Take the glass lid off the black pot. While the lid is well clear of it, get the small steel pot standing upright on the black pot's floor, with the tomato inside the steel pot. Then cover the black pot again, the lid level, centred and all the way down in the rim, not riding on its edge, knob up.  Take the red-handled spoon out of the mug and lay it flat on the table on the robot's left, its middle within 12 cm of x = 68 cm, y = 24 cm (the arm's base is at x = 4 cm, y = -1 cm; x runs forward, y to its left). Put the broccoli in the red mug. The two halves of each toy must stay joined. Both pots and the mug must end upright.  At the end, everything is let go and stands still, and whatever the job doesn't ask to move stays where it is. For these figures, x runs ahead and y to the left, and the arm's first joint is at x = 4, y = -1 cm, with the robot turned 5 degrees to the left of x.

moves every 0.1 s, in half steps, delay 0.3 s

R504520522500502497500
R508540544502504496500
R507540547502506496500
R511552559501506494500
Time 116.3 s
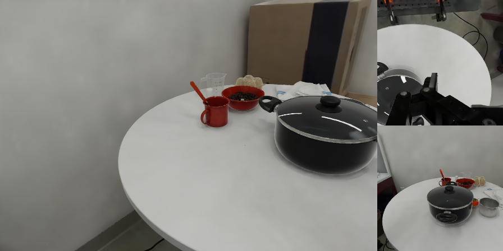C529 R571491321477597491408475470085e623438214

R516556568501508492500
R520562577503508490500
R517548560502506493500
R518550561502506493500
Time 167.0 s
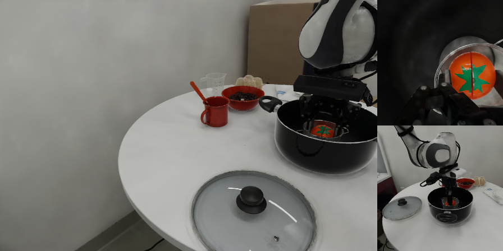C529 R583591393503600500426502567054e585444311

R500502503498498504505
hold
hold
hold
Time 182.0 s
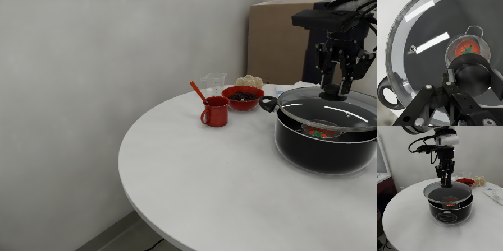C529 R581558390499600499471501596046e591430290

R499502506
hold
R497498500
R496498498
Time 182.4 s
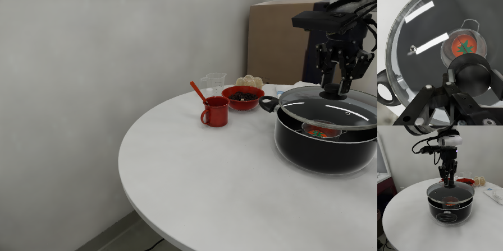C529 R583559393500600499471501596046e591431292

R496498498
R496498498
R498498497
R499498496
R499498496
R501498494
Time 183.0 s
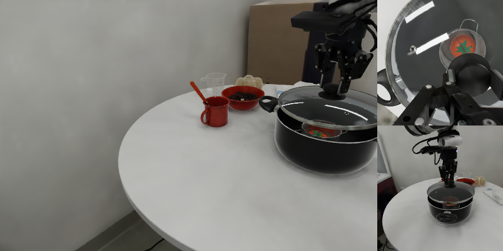C529 R582559393500600500471500596046e591431292

R499512496
R498522494
R496526495
R498530497
R500530500
R501530502
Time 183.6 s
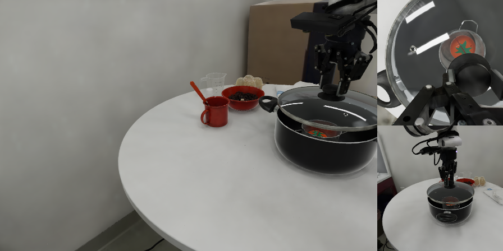C529 R582560392500600500471500596046e590431293

R502530503
R501530504
R501528504
R502524503
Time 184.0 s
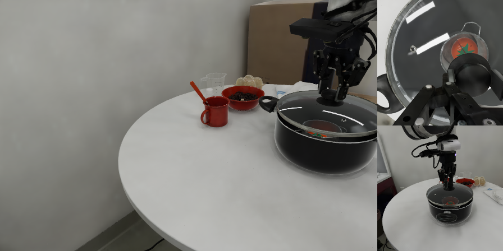C529 R582563392500600500471500596046e590432294

R502518503
R502514503
R502510503
R502508503
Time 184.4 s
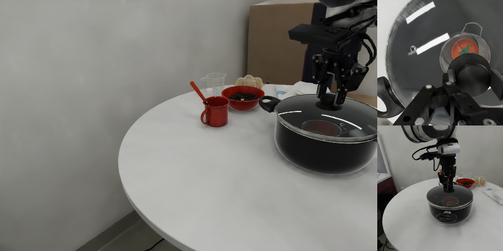C529 R582566392500600500471500596046e589432295

R502508503499498498521
R501508502499498498521
R500508503499500498521
R501508502499500498514
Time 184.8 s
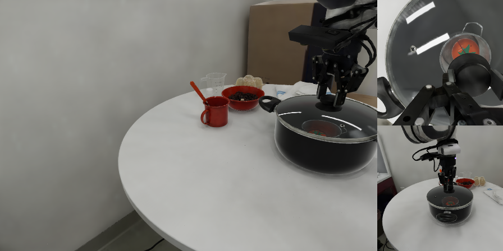C529 R582566392500600500471500596046e589433295

R502510499497500500506
R502510499
R502508499
R500506500
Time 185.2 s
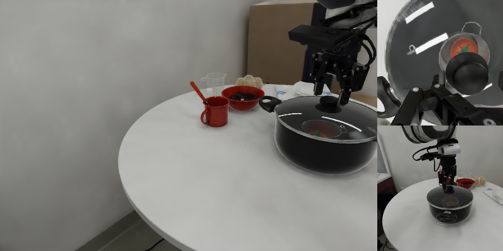C529 R582566393500600501471499596067e589433296

hold
hold
hold
hold
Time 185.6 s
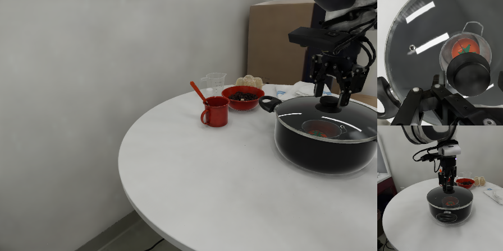C529 R582567393500600500471500596067e588433296

hold
hold
hold
hold
hold
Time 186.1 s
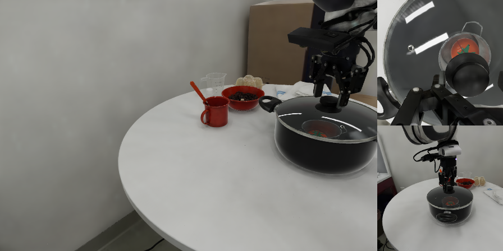C529 R582567393500600500471500596067e588433297

R494472502501502502500
R489444506501502504500
R465440521500506510500
R441444531499508516500
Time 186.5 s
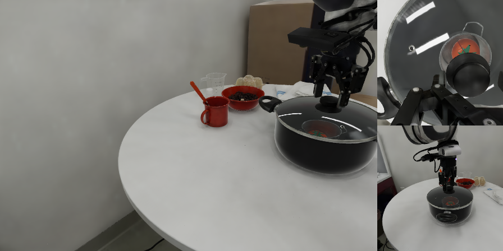C529 R582567393500600499471501596067e588433296

R429458538500510517500
R422478543500508517494
R421494548499510516494
R425506553496510515500
